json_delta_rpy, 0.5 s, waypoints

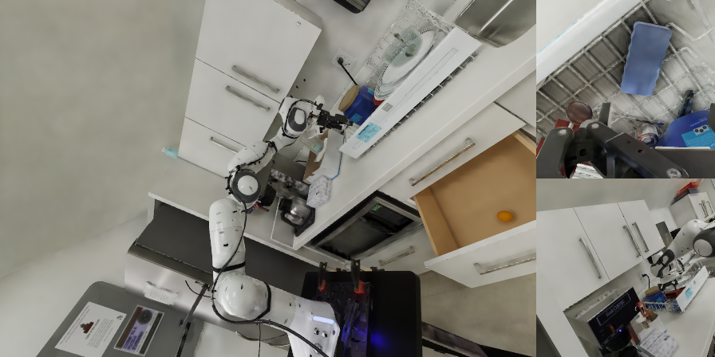R 829 -103 143, 19 -4 -98, 45 89 5, 88. Camera -19 -764 544, 50 85 -16, 30 -34 -89

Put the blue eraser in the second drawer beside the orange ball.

{"arm": {"position": {"x": 9.8, "y": -12.6, "z": -103.1}, "rotation": {"roll": -0.8, "pitch": 0.5, "yaw": -1.2}}}
